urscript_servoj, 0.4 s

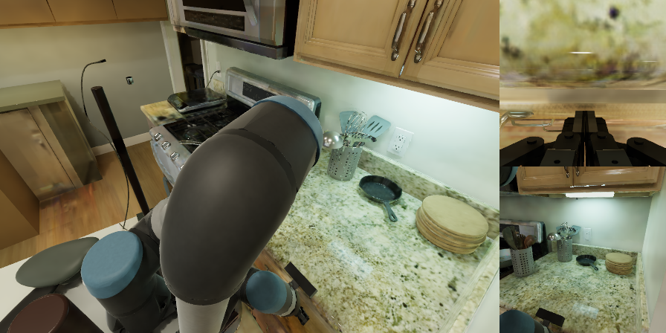R joints -245 -49 150 -203 -65 -62, 364 -213 -79, 46 0 -89, 0 -100 0, 1. Camera 72 -381 664, 47 65 -59, 81 -59 0
servoj([-4.2693, -0.8605, 2.6221, -3.5505, -1.1356, -1.0793])
rq_move(252)

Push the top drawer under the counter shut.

servoj([-4.2686, -0.8343, 2.6122, -3.5869, -1.1090, -1.0721])
rq_move(255)
